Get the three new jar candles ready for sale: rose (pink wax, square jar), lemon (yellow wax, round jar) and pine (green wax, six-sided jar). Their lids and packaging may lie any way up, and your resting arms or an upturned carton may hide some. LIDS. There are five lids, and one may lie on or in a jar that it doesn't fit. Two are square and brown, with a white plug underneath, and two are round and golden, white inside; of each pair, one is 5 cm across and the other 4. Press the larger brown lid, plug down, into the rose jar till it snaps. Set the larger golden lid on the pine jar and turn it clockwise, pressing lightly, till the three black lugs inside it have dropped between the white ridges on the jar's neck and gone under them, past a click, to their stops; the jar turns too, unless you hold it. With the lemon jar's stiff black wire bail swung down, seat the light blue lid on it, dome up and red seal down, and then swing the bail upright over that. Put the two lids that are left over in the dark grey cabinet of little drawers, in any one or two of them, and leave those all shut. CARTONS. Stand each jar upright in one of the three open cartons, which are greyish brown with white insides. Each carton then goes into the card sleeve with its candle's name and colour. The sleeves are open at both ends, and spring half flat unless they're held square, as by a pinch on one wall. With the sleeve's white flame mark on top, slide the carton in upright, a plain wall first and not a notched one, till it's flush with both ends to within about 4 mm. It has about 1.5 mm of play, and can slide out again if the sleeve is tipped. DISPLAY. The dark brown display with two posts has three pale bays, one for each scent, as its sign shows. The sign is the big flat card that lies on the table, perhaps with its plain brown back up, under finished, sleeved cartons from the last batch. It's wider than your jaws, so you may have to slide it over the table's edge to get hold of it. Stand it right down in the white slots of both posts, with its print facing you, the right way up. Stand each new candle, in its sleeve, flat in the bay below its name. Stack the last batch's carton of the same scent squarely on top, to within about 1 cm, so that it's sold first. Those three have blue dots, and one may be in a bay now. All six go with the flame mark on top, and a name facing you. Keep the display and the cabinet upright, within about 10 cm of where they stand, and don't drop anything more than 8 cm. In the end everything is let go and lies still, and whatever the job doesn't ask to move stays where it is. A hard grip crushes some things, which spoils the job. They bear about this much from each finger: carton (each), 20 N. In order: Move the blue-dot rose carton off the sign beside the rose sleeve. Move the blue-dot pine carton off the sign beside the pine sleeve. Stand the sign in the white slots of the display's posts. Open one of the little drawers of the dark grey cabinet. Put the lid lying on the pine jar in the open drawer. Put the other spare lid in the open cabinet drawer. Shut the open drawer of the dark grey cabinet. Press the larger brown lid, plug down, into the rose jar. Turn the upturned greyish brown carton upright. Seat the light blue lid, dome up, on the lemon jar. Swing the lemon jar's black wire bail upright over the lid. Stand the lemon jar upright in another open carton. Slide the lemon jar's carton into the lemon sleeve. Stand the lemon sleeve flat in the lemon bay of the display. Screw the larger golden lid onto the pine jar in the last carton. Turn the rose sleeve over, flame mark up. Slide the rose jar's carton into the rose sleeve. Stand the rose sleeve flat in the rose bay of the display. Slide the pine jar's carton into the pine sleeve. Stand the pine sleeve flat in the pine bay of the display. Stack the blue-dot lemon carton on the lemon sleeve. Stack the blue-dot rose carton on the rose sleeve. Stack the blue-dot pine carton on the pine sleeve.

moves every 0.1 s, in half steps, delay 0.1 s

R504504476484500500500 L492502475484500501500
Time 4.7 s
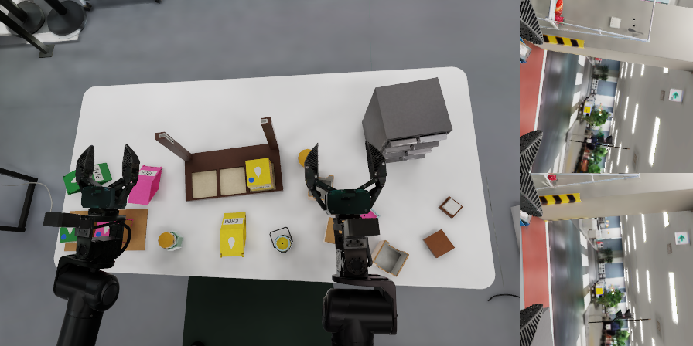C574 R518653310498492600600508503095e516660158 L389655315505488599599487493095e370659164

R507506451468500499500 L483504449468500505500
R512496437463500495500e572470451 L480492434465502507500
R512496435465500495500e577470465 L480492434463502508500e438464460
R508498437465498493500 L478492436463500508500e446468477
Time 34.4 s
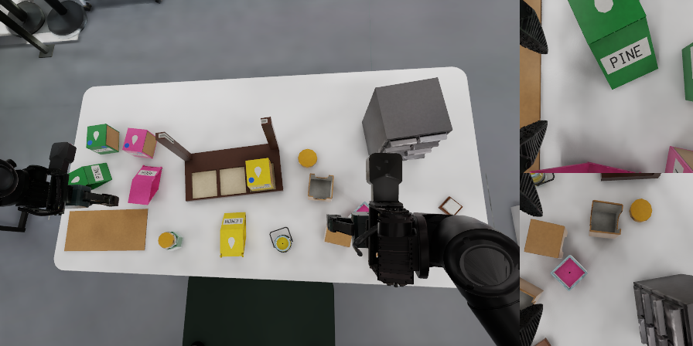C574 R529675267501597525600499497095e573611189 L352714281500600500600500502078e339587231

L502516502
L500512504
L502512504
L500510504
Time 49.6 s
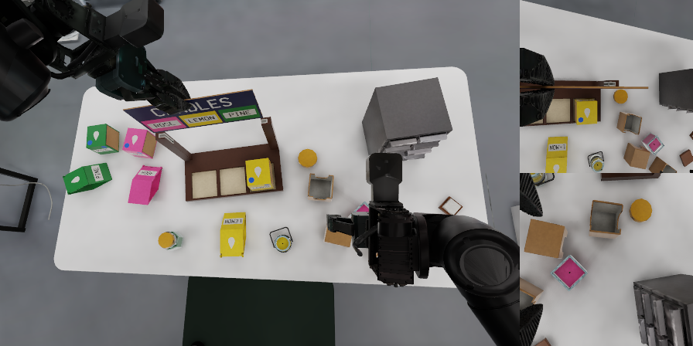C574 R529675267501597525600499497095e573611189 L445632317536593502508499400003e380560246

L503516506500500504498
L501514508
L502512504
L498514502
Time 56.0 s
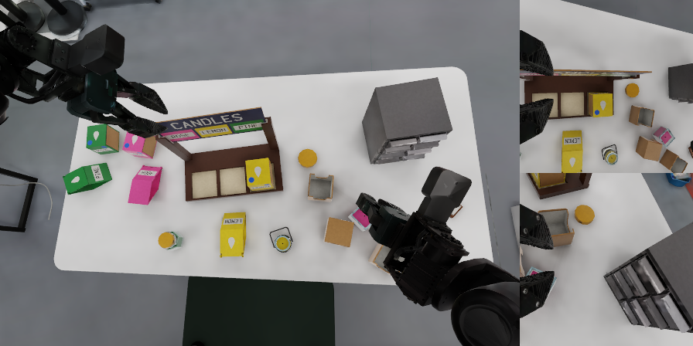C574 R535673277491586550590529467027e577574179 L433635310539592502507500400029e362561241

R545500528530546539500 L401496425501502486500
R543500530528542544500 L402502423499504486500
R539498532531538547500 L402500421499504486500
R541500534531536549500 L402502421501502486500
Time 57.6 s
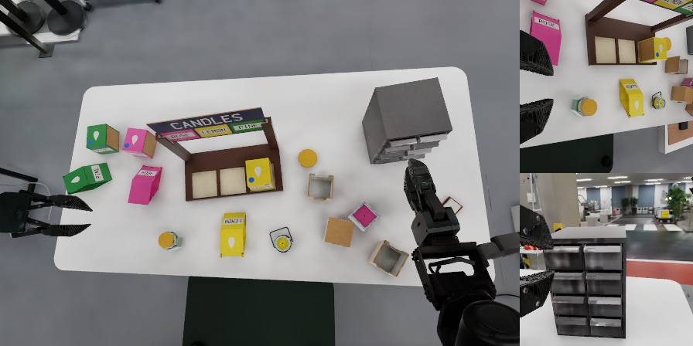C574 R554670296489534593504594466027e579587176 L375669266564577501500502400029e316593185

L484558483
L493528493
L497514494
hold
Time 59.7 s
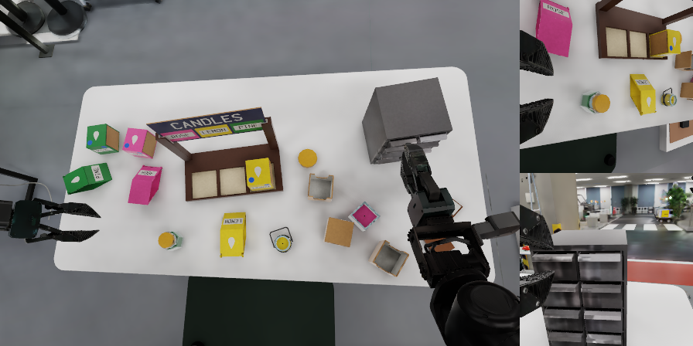C574 R553670305489534593504594466027e579594178 L373678264564577500500500400029e316593187

R499502512
R499500508500502500474
R500498504500500500474
R500498502500500500482
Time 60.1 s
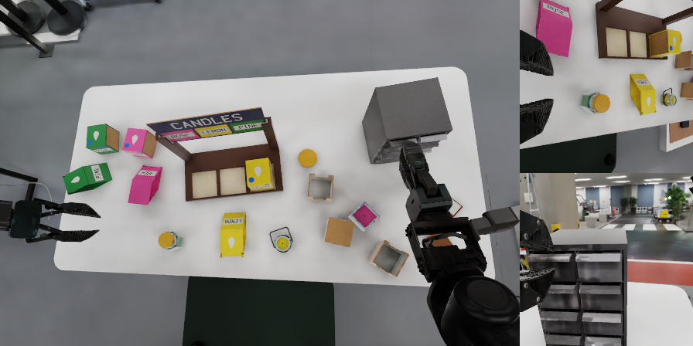C574 R553670307490534593503594466014e578596179 L373678264564577500500500400029e316593187

R500502498498500500492
R500502498500500498492
R500502498500500498492
hold
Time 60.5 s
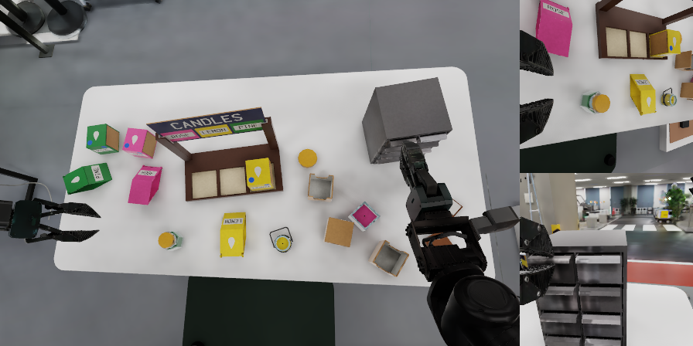C574 R553670307490534593504594466009e578596179 L373678264564577500500500400029e316593187

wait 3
R502502476
R504500453
R505502441
R506502439
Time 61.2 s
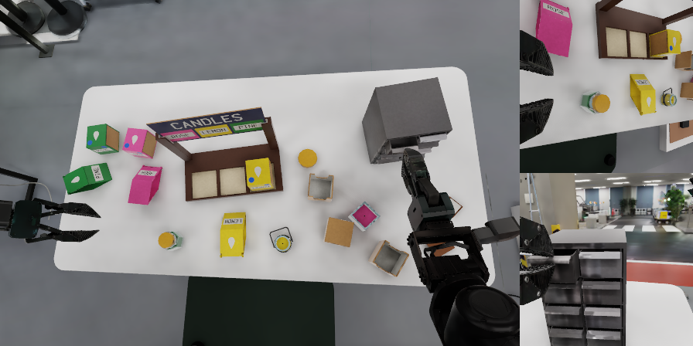C574 R553670301490534594504594466009e579592177 L373678264564577500500500400029e316593187

R505502443
R504502453
R503500464
R500500478
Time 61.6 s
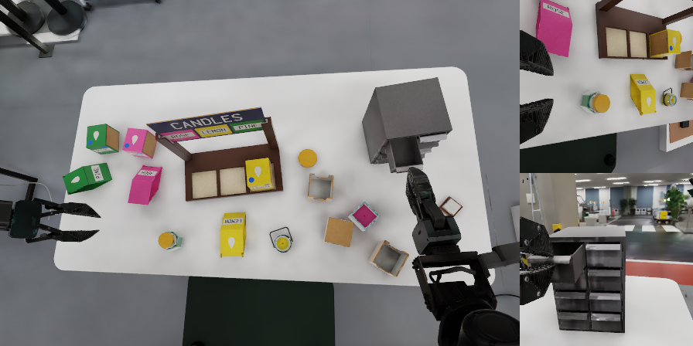C574 R554670292490534594504594466009e579584175 L373678264564577500500500400029e316593187

R500500482
R500500480
R500500480
R500500484e500498484
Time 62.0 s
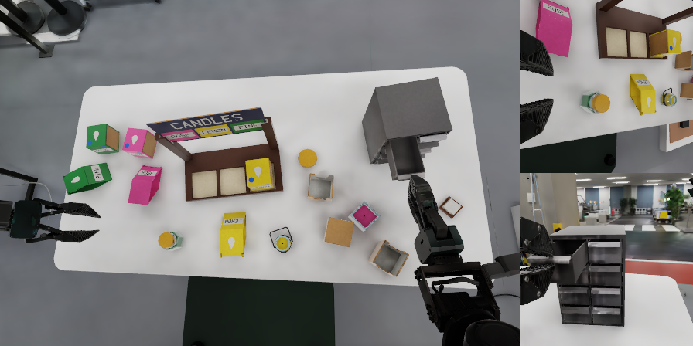C574 R555670288490534594504594466009e579581174 L373678264564577500500500400029e316593187

R500500484e500500484
R501500486
R500500484
R499500490
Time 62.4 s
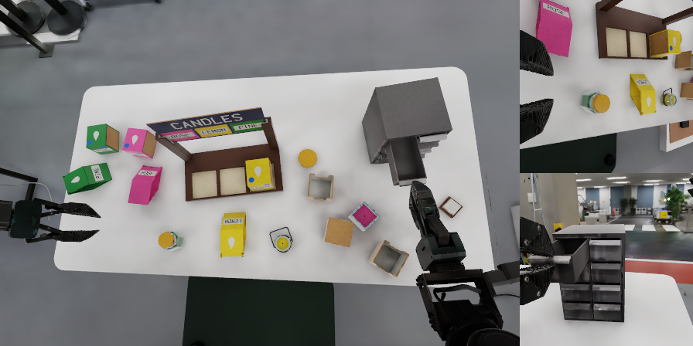C574 R555670284490534594504594466009e579580172 L373678264564577500500500400029e316593187

R498500496
hold
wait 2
R498500498498500502518
R498500498500500502518
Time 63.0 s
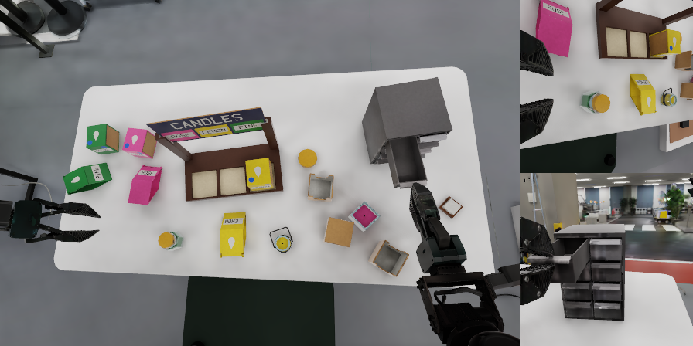C574 R555670283490534593504594466010e579580172 L373678264564577500500500400029e316593187

R498500500500500500515
R502498502500500500507
hold
R502498504
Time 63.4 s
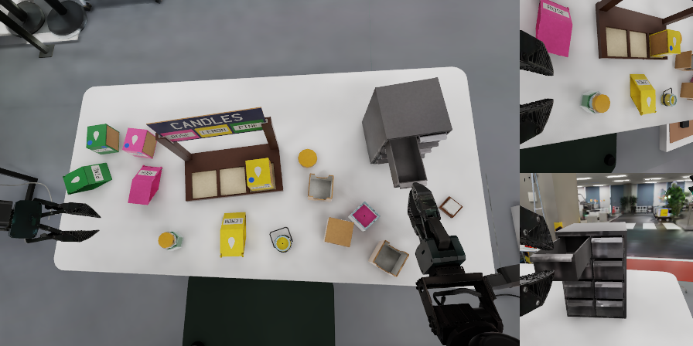C574 R555670283490535593503594465025e579580172 L373678264564577500500500400029e316593187

R504498504
hold
R502494484
R503488470
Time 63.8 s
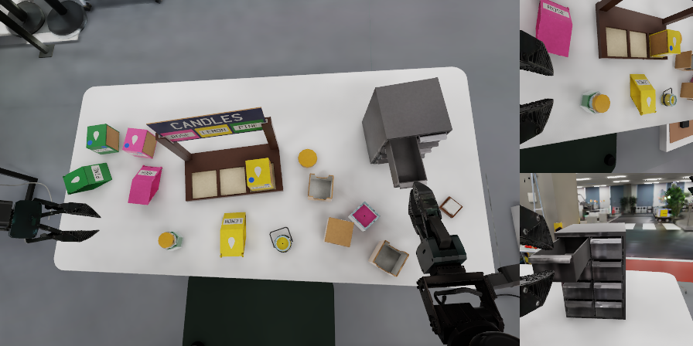C574 R555670283490534593503594466026e579579171 L373678264564577500500500400029e316593187

R483492443497496490528
R459498426494490482528
R426510415490482475522
R407516412487480467508e497488490
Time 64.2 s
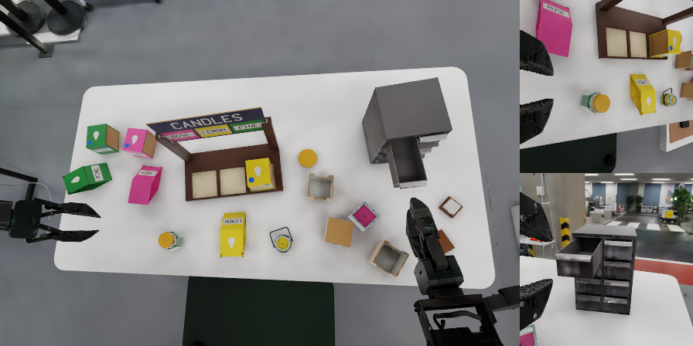C574 R550668272489537592514593465049e578573170 L373678264564577500500500400029e316593187

R388520424487476465500e502512502
R380518439489472465500
R373522454489468465500
R370526462487466465500
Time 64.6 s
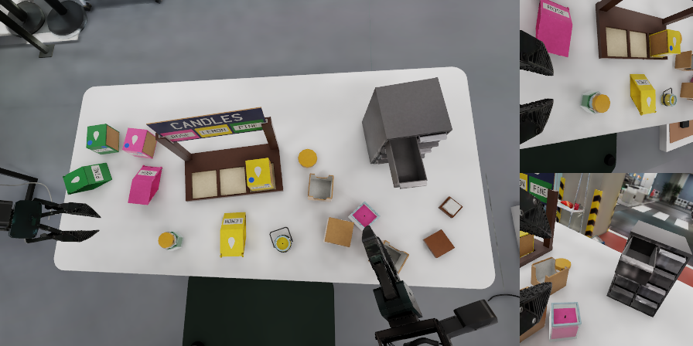C574 R528671259483548586547581464054e578576171 L373678264564577500500500400029e316593187

R369526470488464463500
R367522476490462461500
R366522482490460461500
R367514490493460465500
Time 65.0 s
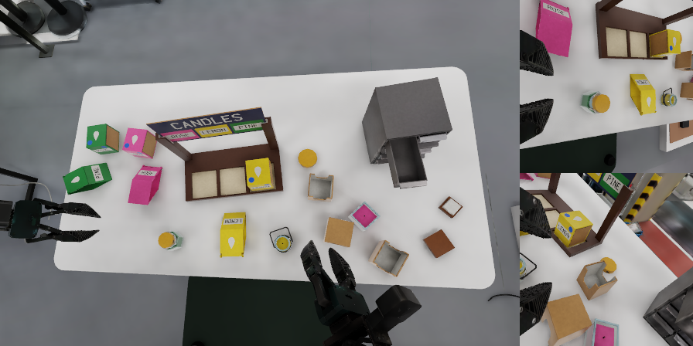C574 R502677253478562576576559474054e578592174 L373678264564577500500500400029e316593187

R367506494497458468500
R363502495499454470500
R363504495501452472500
R363504497502452474500
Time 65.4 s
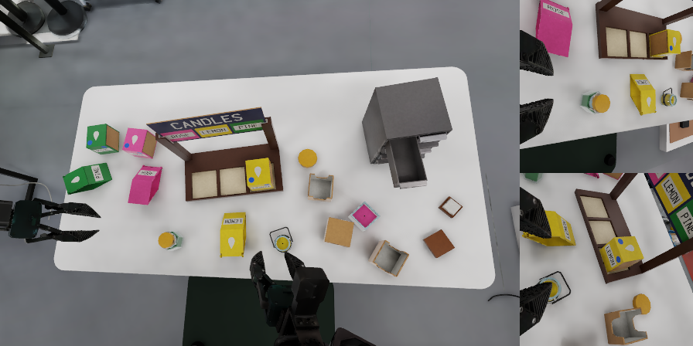C574 R476681249473572564593536499054e572615179 L373678264564577500500500400029e316593187

R363506493500452476500e405624579
R361504493500450478500e388608595
R361506497500448478500
R361508499502448476500
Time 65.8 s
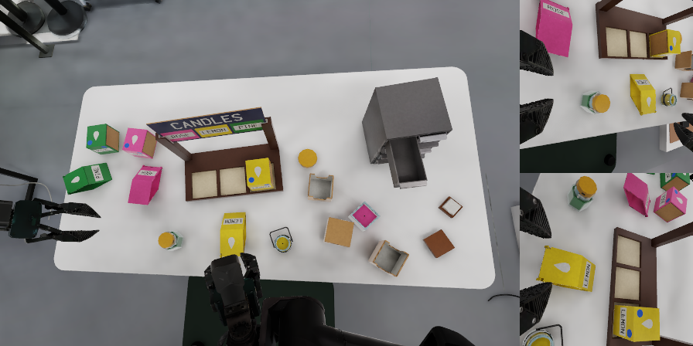C574 R450685245467579551593518532054e554637195 L373678264564577500500500400029e316593187

R364510511502448478500
R365510517500448480500
R387508535502454484500
R397508540503458488500
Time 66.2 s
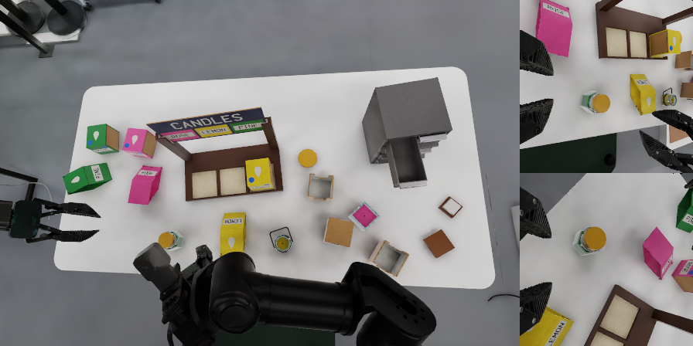C574 R424688246463585537577505564054e529641218 L373678264564577500500500400029e316593187

R433508536503470490500
R454504526501480494500e452460547
R479502514502492498500e480474526
R495500509
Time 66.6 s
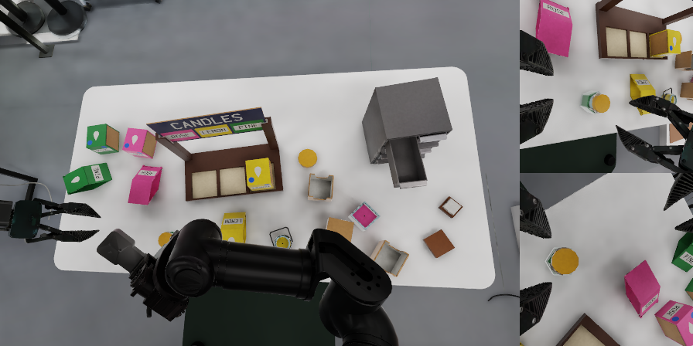C574 R411689252461587531563501578054e515635230 L373678264564577500500500400029e316593187

hold
hold
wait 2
R492518505500502500500
R485532509500504500500
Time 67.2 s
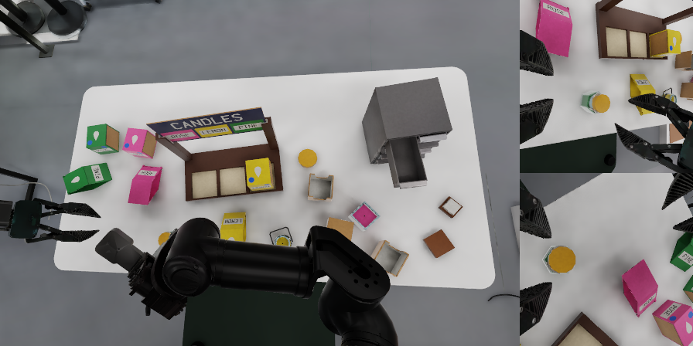C574 R411689253461587532563500578054e514634231 L373678264564577500500500400029e316593187

R488530505
R490524503
R490522505500502500500
R490522503
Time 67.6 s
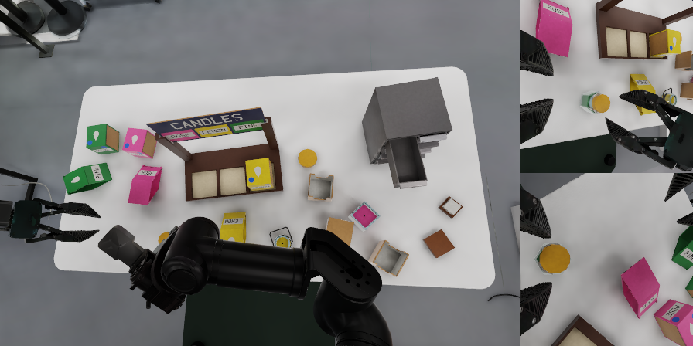C574 R408694255462586533564500577054e512635230 L373678264564577500500500400029e316593187

R494516501e493494507
R494514503e495492509
R497514506
R497514506
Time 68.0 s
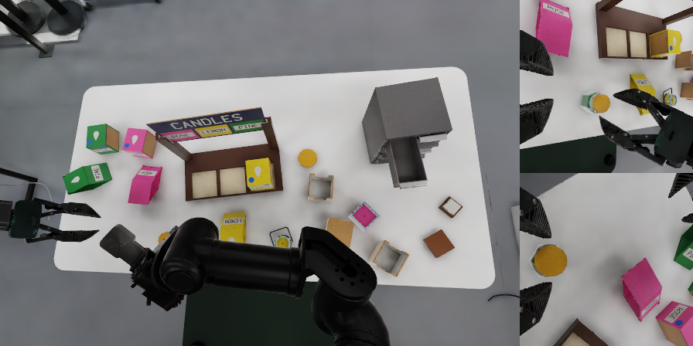C574 R407697255462586533565500576054e511635231 L373678264564577500500500400029e316593187

R494514505
R494512503
R498506500498502498460
R500502498498502498460
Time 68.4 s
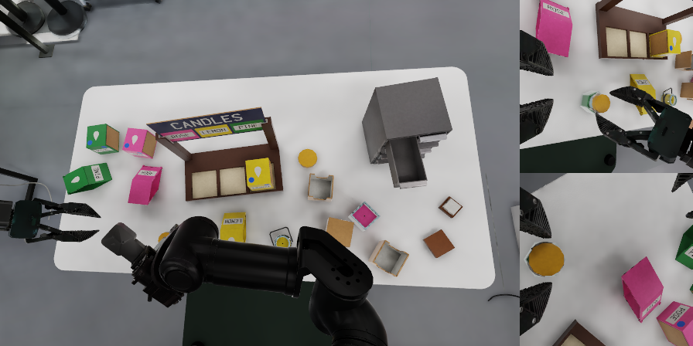C574 R406700256462587533565500576050e510635231 L373678264564577500500500400029e316593187

R498502500500500500460
R500502500500500500461
R500502498500500500461
R500502500500500500461
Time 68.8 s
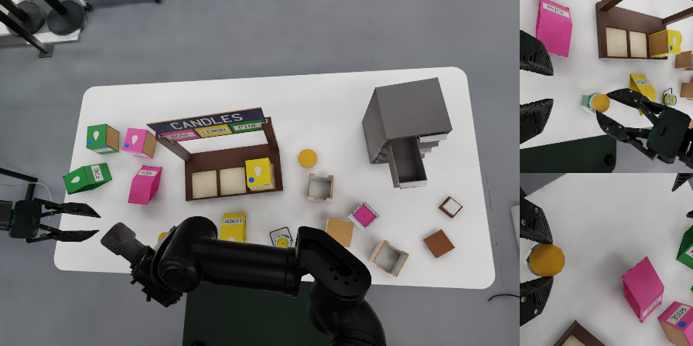C574 R406700256462587533565500576040e510635231 L373678264564577500500500400029e316593187

R500500500
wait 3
R500484500
R500468500
R504440504
R509422507500498500490
R532402517500494500490
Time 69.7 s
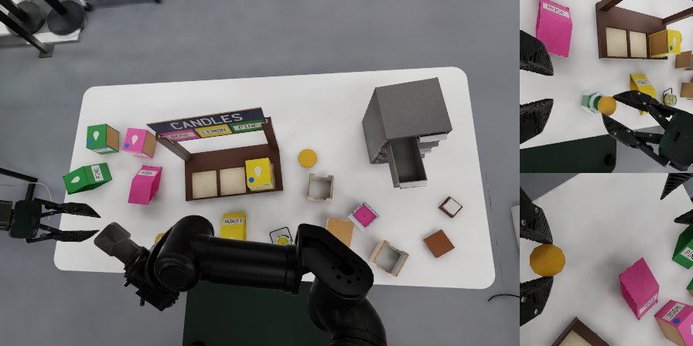C574 R407692255463587531565500576040e511632232 L373678264564577500500500400029e316593187

R553390525502490500490
R567386532504490500490
R569388532504492500490
R577402533504490500490e570414522
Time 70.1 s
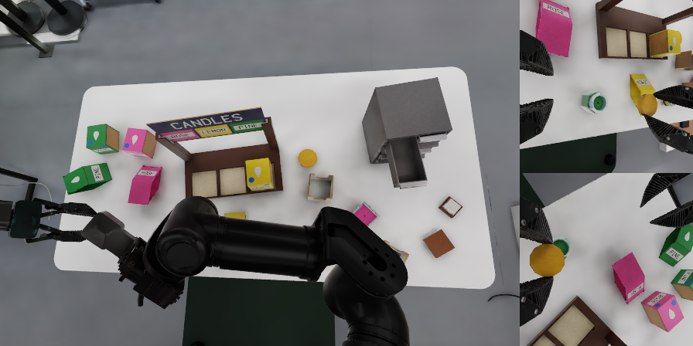C574 R417672257461588527560501580040e519622238 L373678264564577500500500400029e316593187

R584416534504488500490e573416511
R600436541504488498490
R606452540504486498490
R616472541502484498490
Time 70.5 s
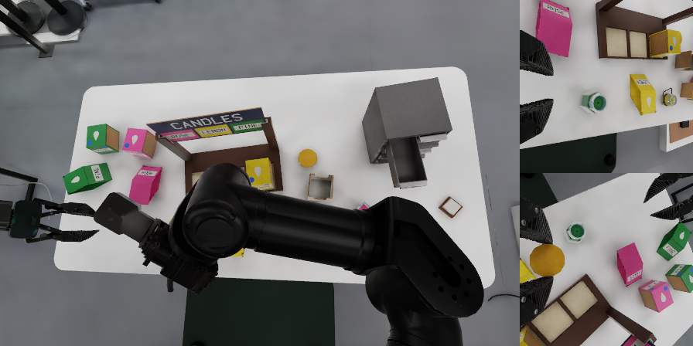C574 R434658263459588524551501586040e533609238 L373678264564577500500500400029e316593187

R622484541502484500490
R626492540500486500490e576494453
R626494538500486500490e593470441
R638492539502480498490e613436423
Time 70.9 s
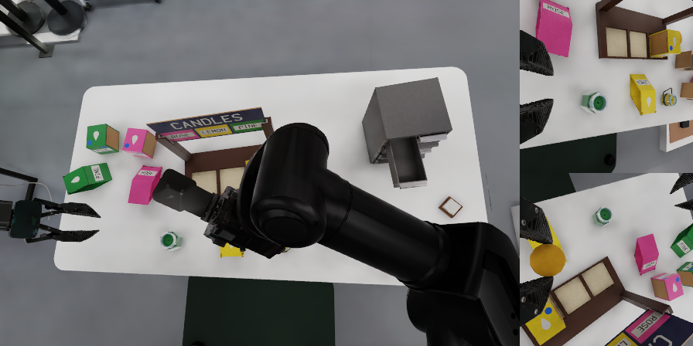C574 R456656269457588518541501591040e546607231 L373678264564577500500500400029e316593187

R659492543502478496490e623418402
R679490545502472496490e622414384
R699490542502468496490e613424375
R712494536499466494490e595440377
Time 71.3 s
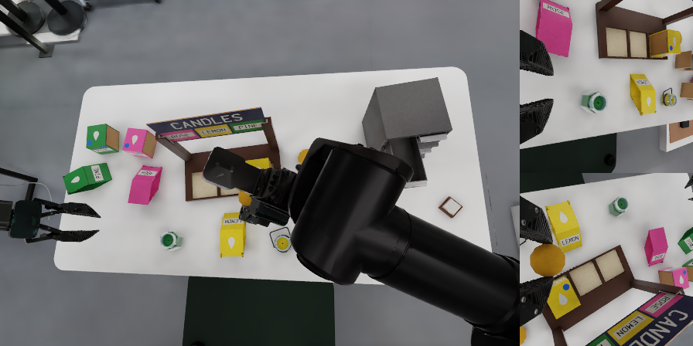C574 R472655277453587516533501594040e560599220 L373678264564577500500500400029e316593187

R720500530499466492490e574460389
R716506528499470492490e552478411
R689510528497478494490e529492445
R650510534498484498490
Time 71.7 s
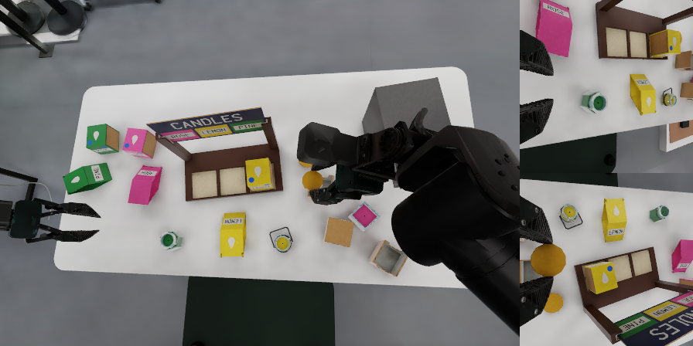C574 R507654284452588506512500599040e571593205 L373678264564577500500500400029e316593187

R630508536500486502490
R630514536500486502490
R626520536500486502490
R610526534498488502490
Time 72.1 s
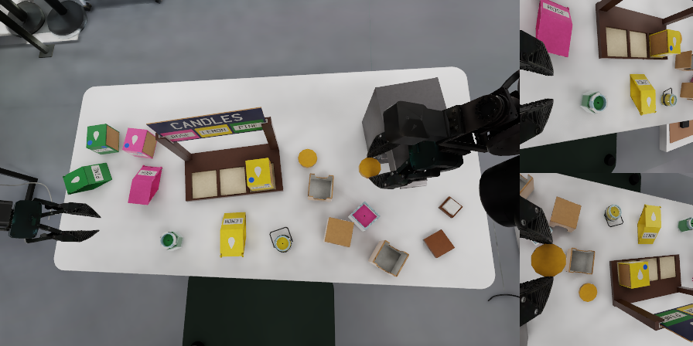C574 R534656290451587499498500600040e571594205 L373678264564577500500500400029e316593187

R597530529498490502490
R569524524500492502490
R546516518500496502490
R519506510
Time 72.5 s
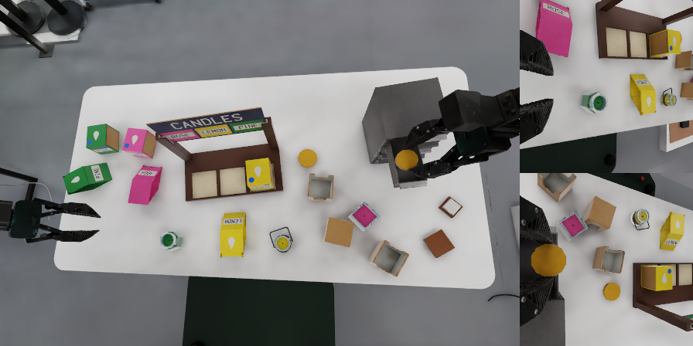C574 R551661295451587495490500600040e565598215 L373678264564577500500500400029e316593187

R505502506
hold
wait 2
R502516504
R505532506
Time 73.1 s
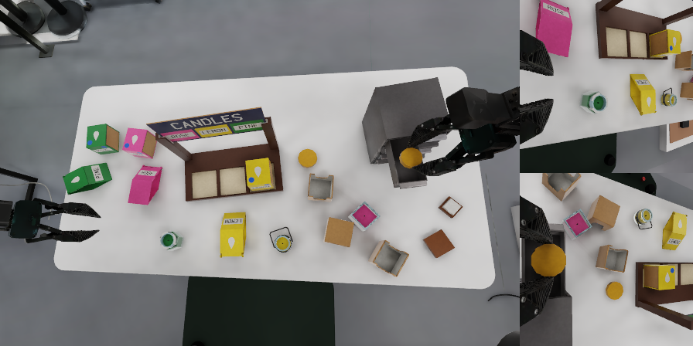C574 R553662296450587495490500599040e562599219 L373678264564577500500500400029e316593187

R504528502
R502522500
R502522500
R500526500
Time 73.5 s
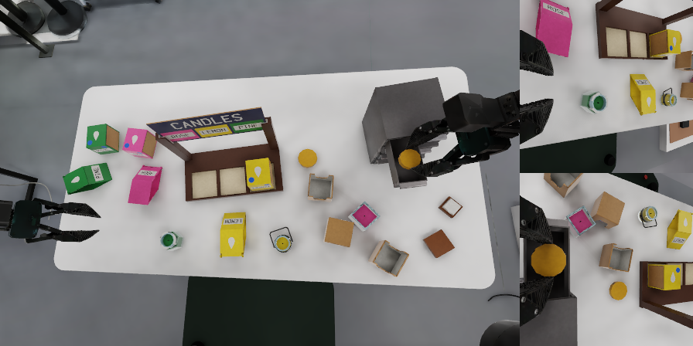C574 R553667296450586495490500599040e560601221 L373678264564577500500500400029e316593187

R500524500
R500520500
R500518500
R500512500
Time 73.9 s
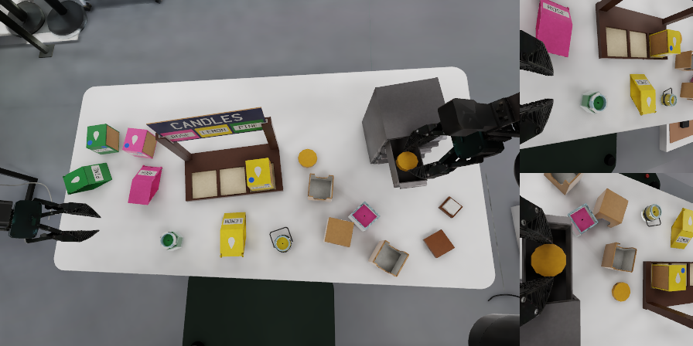C574 R553671296450586495490500599040e558603222 L373678264564577500500500400029e316593187

R500512498
R500514500
R500516500
R500510500
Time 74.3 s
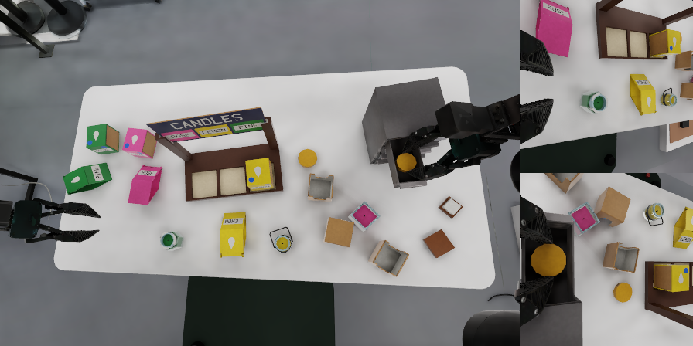C574 R553673296450586495490500599040e557604223 L373678264564577500500500400029e316593187

R500504500
Re504492500
hold
R508502497
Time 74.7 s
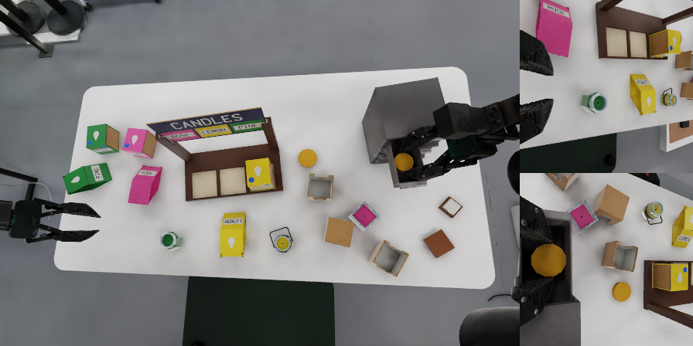C574 R552674297449586495490500599040e556604224 L373678264564577500500500400029e316593187

R504500500
hold
hold
hold
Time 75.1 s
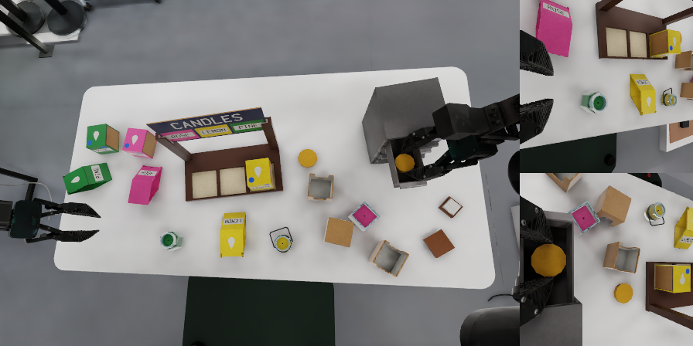C574 R553674296450586494489500599040e556604224 L373678264564577500500500400029e316593187

hold
hold
hold
hold
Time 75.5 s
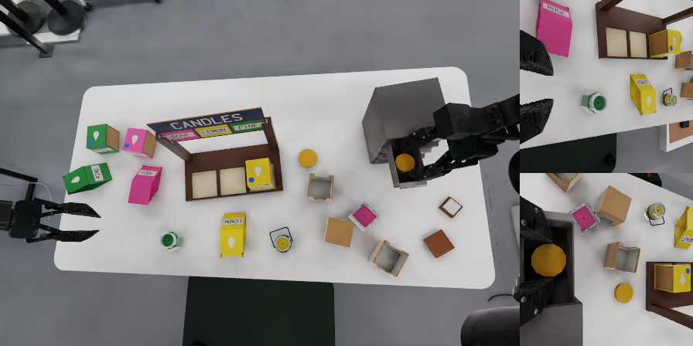C574 R553674296450587495490500599040e556603224 L373678264564577500500500400029e316593187

R502500500500500500514
R502500500500500500507
R498500500500498500506
R496500500
Re506498495
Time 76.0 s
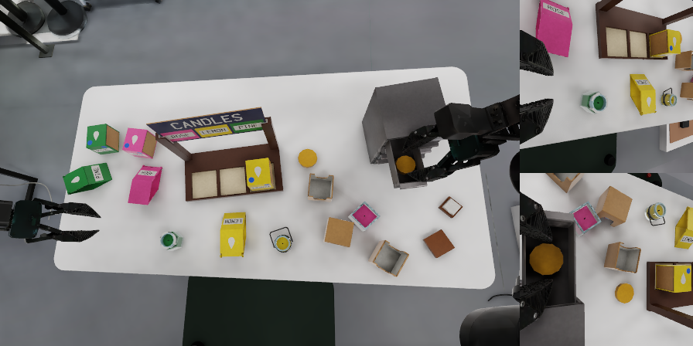C574 R553674296450587495490500599046e556603224 L373678264564577500500500400029e316593187

Re507498493
R498478500e521486484
R498460498e530476475
R506432497502502498500
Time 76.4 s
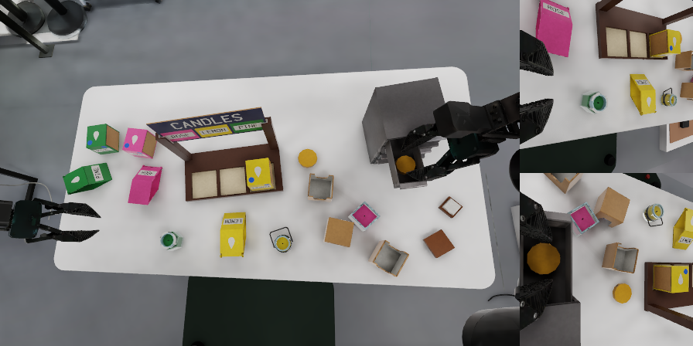C574 R553672296450586494489500599046e557602223 L373678264564577500500500400029e316593187

R510416497500504496500
R541426482492522483508
R567448468485542471508
R588472452485552465507
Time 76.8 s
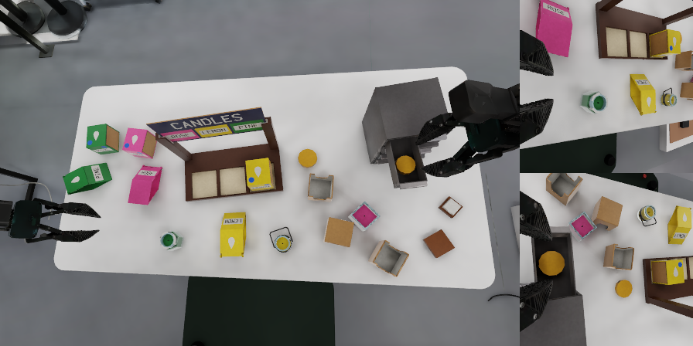C574 R558659294457590496502506600049e565594215 L373678264564577500500500400029e316593187

R588488452485556463500
R588498450486556463500
R584500452491556465500
R567530462495546472500
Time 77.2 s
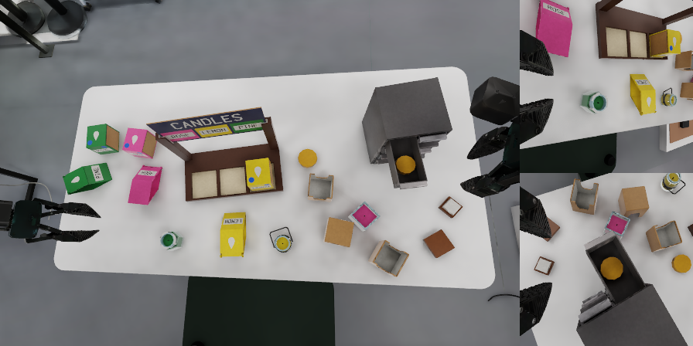C574 R577657285481598499544510589054e573589203 L373678264564577500500500400029e316593187

R550560471496534480500
R534594473495524486500
R526610477497518490500
R518622480497512492500
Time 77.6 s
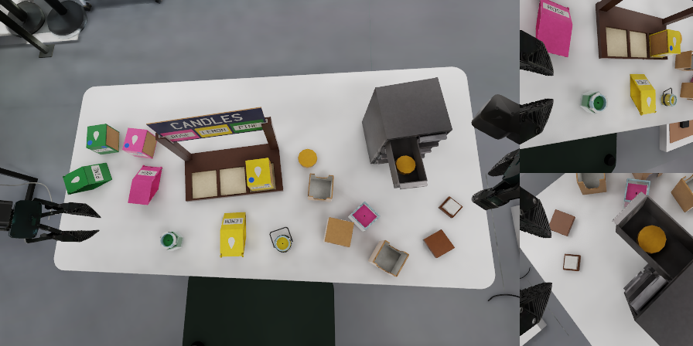C574 R586669280495600501564503577054e574591200 L373678264564577500500500400029e316593187

R515626485497510494500
R511616485496508496500
R511604485496508496500
R507576491498506496500
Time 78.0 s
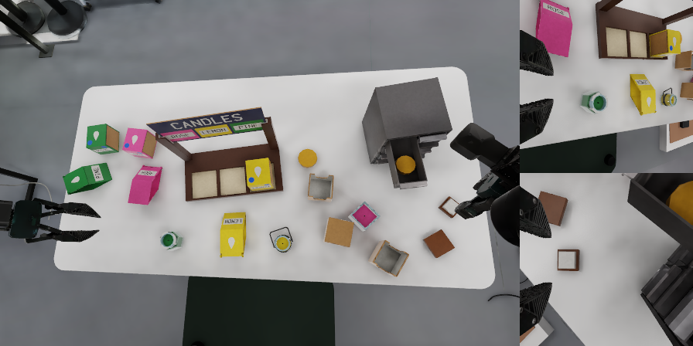C574 R589690278498600501569501572054e572596202 L373678264564577500500500400029e316593187

R505552491
R502524496
R502508498
hold
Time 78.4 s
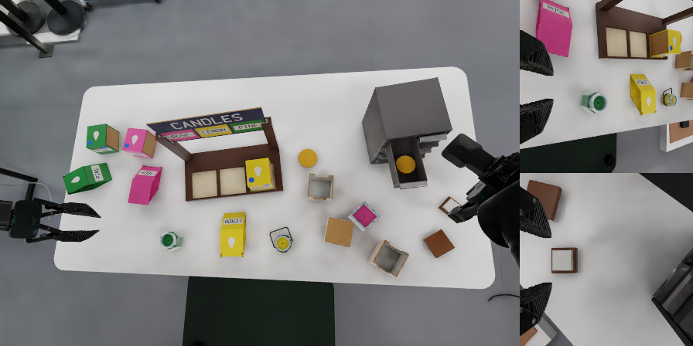C574 R590701277500600500571500571054e571600204 L373678264564577500500500400029e316593187

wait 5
R498522500
R498538500
R498534498
R500528498
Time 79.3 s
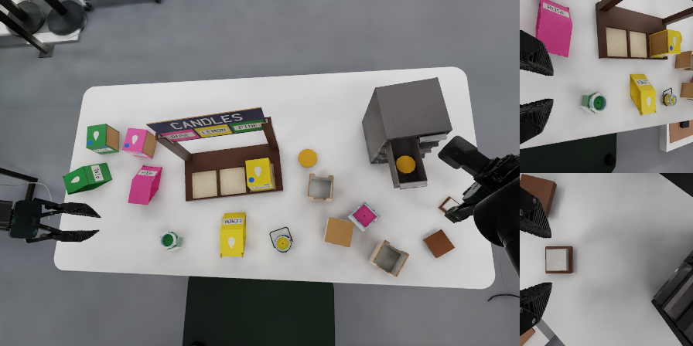C574 R590705277500600500571500571054e570602206 L373678264564577500500500400029e316593187

R500526500500498500500
R500524498
R502516498
R500514498
